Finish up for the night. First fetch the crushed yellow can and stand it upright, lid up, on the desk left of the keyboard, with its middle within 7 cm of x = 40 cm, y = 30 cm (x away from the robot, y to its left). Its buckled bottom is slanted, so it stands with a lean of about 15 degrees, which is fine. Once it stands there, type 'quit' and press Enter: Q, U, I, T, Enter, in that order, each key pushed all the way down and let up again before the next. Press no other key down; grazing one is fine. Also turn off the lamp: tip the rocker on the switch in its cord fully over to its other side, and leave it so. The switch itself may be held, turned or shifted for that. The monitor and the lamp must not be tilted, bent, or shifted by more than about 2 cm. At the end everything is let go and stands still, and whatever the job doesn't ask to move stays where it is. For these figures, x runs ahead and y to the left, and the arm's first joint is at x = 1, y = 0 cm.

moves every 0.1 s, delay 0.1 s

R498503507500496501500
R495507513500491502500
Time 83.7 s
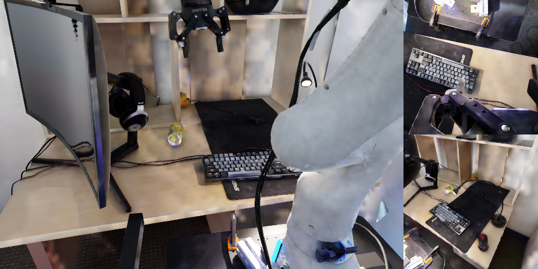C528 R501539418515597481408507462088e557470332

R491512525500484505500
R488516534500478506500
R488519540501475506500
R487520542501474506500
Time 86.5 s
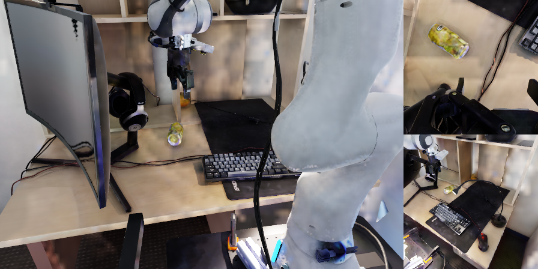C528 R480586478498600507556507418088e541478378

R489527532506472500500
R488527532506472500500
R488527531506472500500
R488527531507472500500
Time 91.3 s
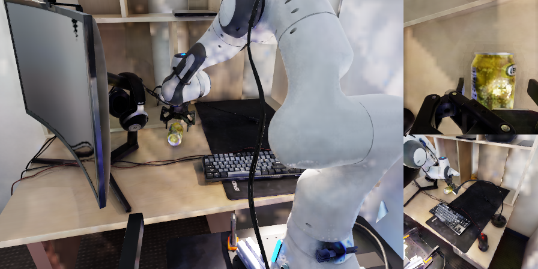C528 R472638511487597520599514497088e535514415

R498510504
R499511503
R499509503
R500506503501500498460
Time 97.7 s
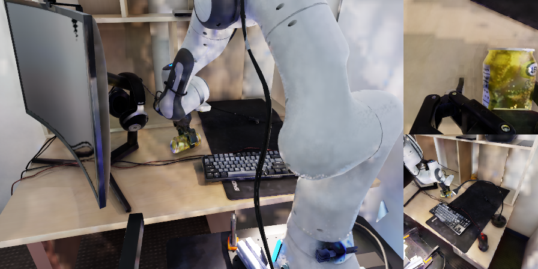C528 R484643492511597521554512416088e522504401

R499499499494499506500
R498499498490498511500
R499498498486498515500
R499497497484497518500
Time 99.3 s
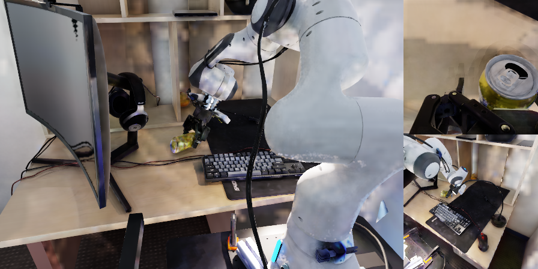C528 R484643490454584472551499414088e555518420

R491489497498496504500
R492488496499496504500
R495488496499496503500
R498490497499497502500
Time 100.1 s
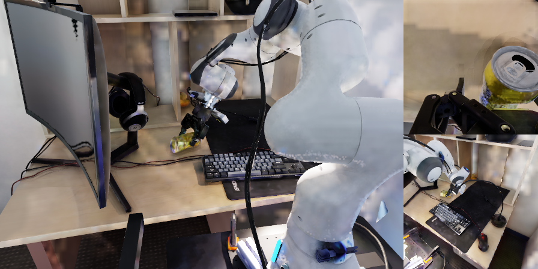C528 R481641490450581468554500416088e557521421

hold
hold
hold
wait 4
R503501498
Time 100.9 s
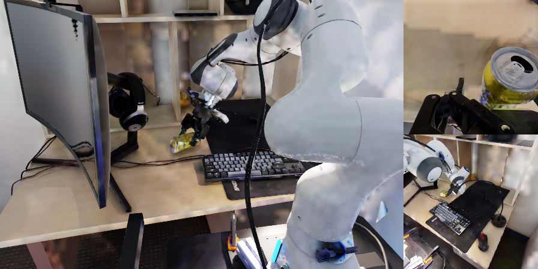C528 R481641490450581468555500416088e557521421

R506500498
R507500499
R510499499
R512499499
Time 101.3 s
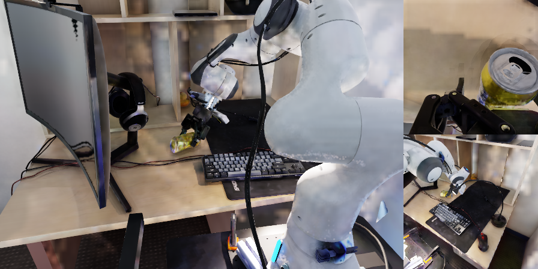C528 R482641489451581467555500416088e557521421

R512499499
R509498499500500500460
R507497499501500500460
R505497498501500500460
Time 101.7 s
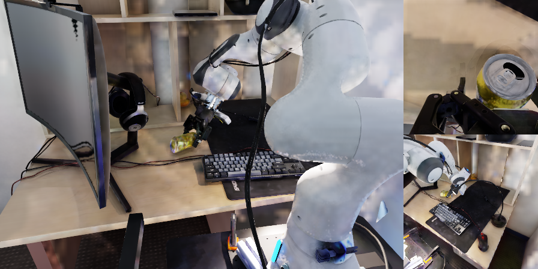C528 R484642489450581468554499416074e558521421

R504497498501500500460
R503496499501500500460
R503497498501500500460
R503497499501500500460
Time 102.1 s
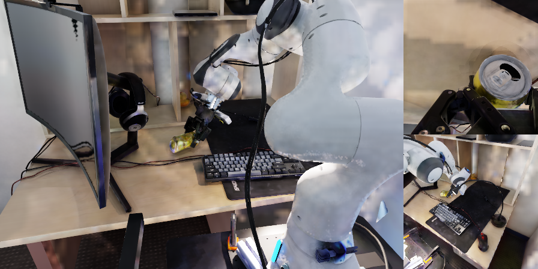C528 R484642489451581467554499416061e558520421

R503497499501500500460
R501497501
R500498501
R498499502
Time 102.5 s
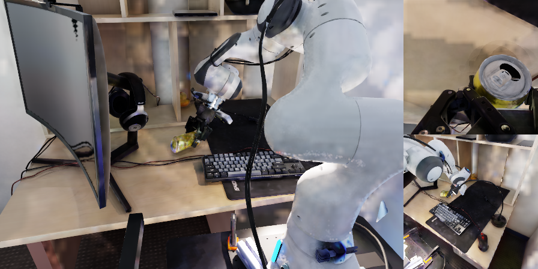C528 R485641488451581467555500416061e559519420

R498500501
R498501501
R498501501
R498500501
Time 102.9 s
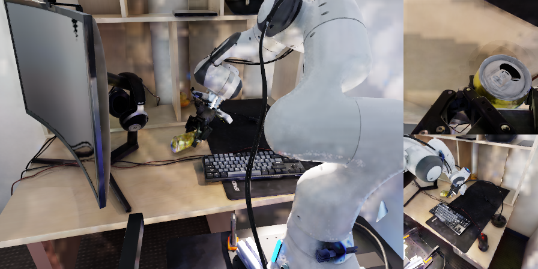C528 R485641488451581468555500416061e559519420

R498500501
R498500501
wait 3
R498488497499501500490
R497475493
R497467488493506497490
R498463483487511494490
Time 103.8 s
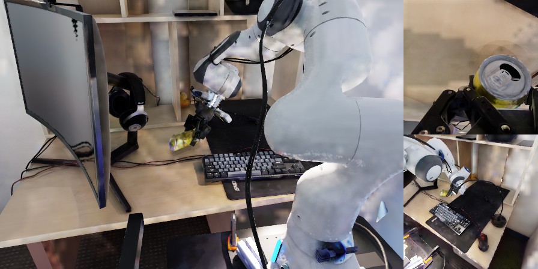C528 R484638489450580469554501416061e559518420

R500466479482515491490
R501471478479517490490
R501476477478517489490
R501479477478517488490
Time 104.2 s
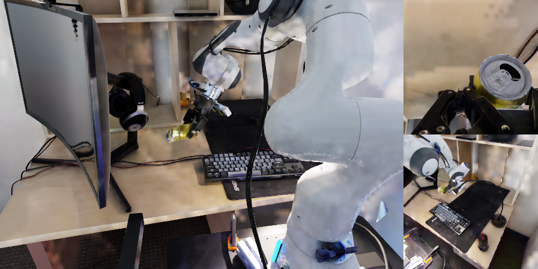C528 R481628484448577463539483410061e558512417

R501482477478517487490
R501483477478517486490
R500483476478517485490
R500484475478516485490
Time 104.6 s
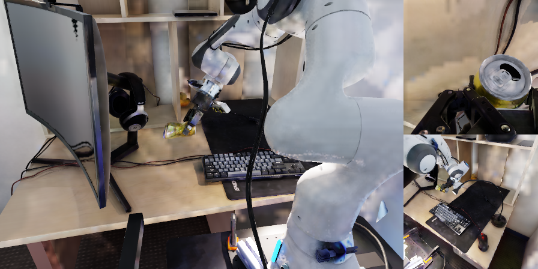C528 R480623479449574456521462410061e557510416

R500484474478516484490
R501485474478516484490
R501487474479516484490
R501488473479515483490
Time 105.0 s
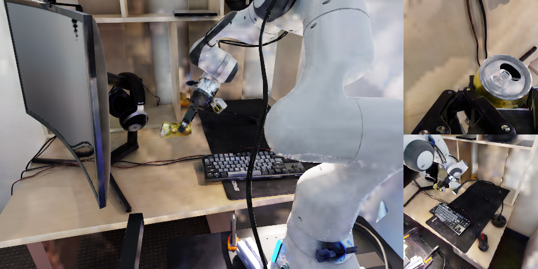C528 R477620472449570450502443418061e554508415

R501489472479515483490
R501489472478515482490
R500490472478515482490
R500491472479514482490
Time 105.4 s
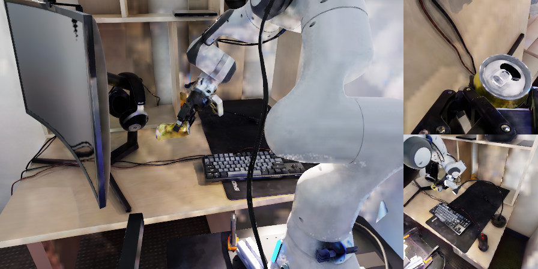C528 R475618466451566443482429432061e552507414

R500492471479514481490
R500493471479513481490
R500494471479513480490
R500494471479513480490
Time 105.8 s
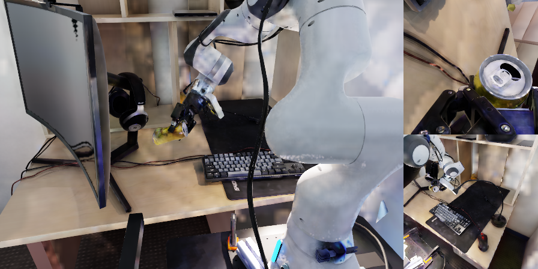C528 R473617458452562438463421451061e550506413

R501495472479513479490
R501496472479512479490
R501497473479512479490
R500497473479511478490
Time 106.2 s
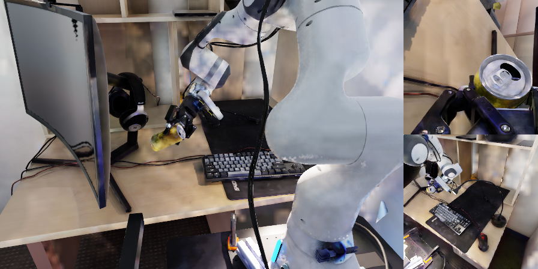C528 R471617452453557433447421469061e548506413

R500499473479511478490
R499500474479511478490
R499502475480510478490
R500504476480510477490
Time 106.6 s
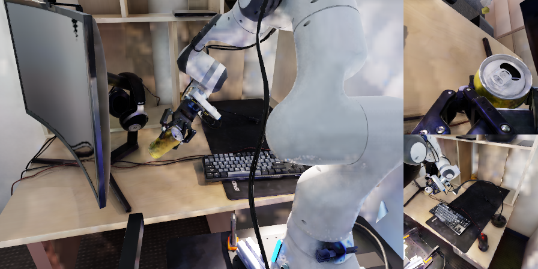C528 R469617445455553428431428490061e546506412

R499505477479509477490
R499507478479509477490
R499509479479509477490
R499510481479509476490
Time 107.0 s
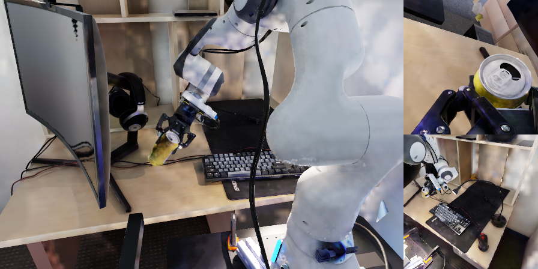C528 R468618439458548423419442509061e543507413

R499511482479508476490
R498511483479508476490
R498512486479507476490
R498512488480506476490
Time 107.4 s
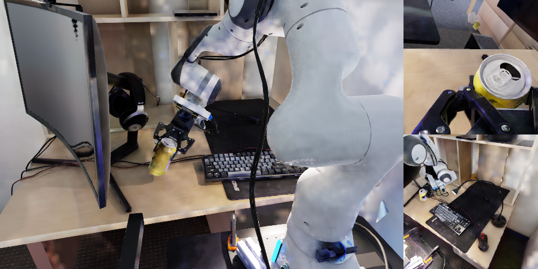C528 R466621432460542419410466527061e540511414

R499509493484504481490
R500510496488503485490
R500509497490502488490
R501508498491501489490
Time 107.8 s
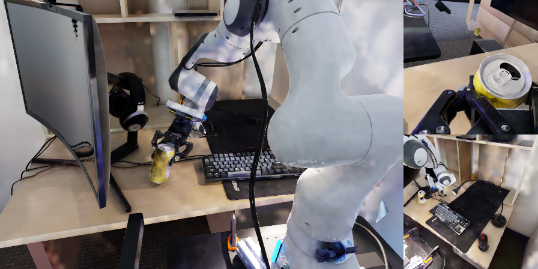C528 R465624430461538416408481534061e538514415

R501508497491501490490
R501509497491500490490
R501509496491500490490
R501508497492500491490
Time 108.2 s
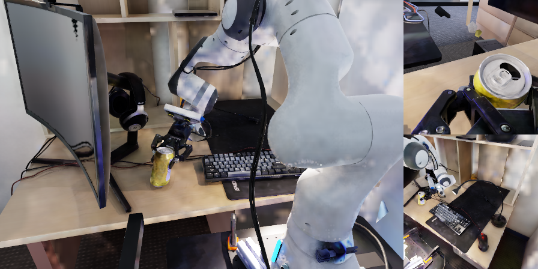C528 R465626428461537415408487536061e537516416

R501505499494500493490
R502503500495499494490
R502502501496499495490
R503501501496499495490
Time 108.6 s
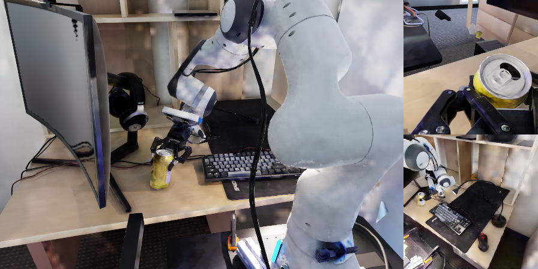C528 R465628428462536415408491537061e536518416

R503502501496499495490
R502502501496499496490
R501502500497499498490
R501502500
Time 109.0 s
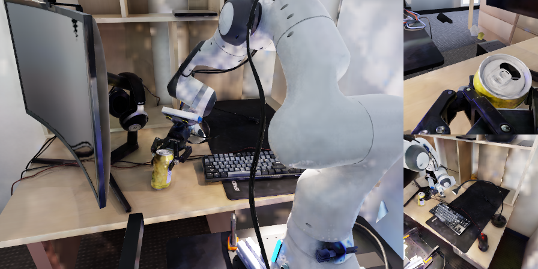C528 R465628428463534413407495537061e536519417

hold
hold
hold
hold
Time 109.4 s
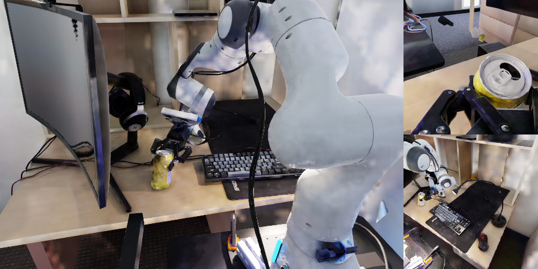C528 R465628428464533413407496537061e535520417

hold
R501500500501500500527
R501500500501500500527
R501500500501500500527
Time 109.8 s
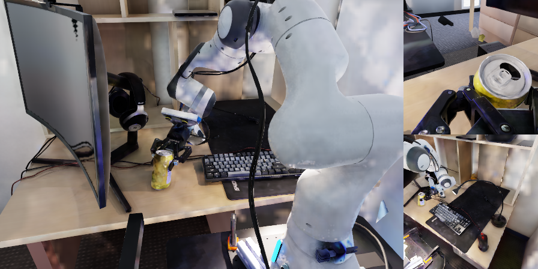C528 R465628428464533413407496537068e535520417

R501500500501500500520
R501500500501500500511
hold
hold
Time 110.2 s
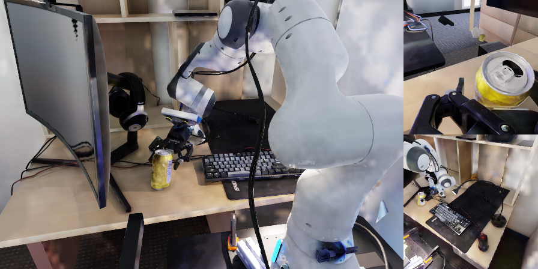C528 R465628428464533413407496537088e535520417

hold
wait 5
R504496506
R507493514
R512488526
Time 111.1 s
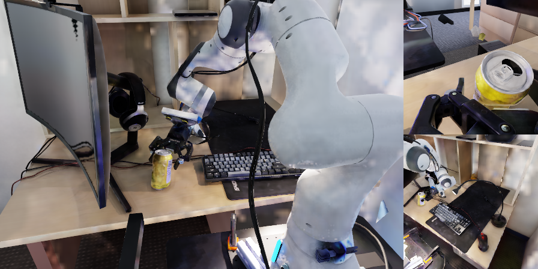C528 R466628429464534413407496537088e536520417

R515484536
R513485531
R514486530502495495500
R516488528506490491500
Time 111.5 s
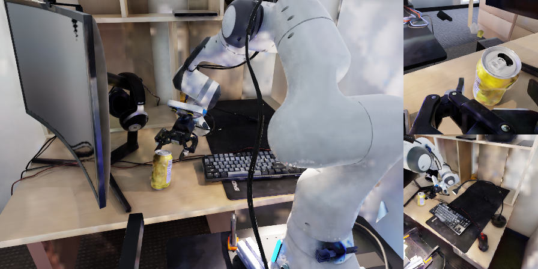C528 R470624437463536414407494537088e538520418

R519489524509486488460
R521489520511485486460
R527489514512484484460
R531489510513484484460
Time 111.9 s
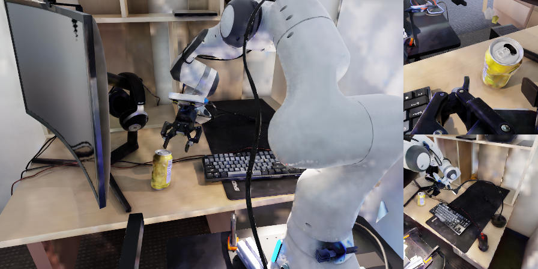C528 R478622445480551416403501524065e536518416

R536490506513485484460
R539491502514485484460
R542494497514486484460
R543497494515486485465
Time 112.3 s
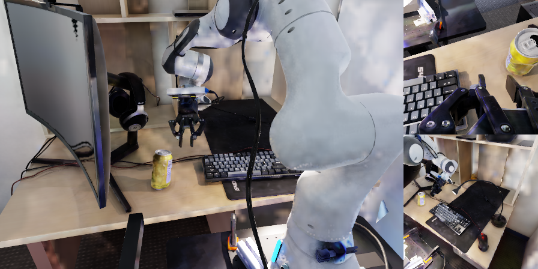C528 R487619448499563422401512511030e533512412

R542500492516486485474
R541501490516486486485
R538503488516486486494
R533503487514487487500
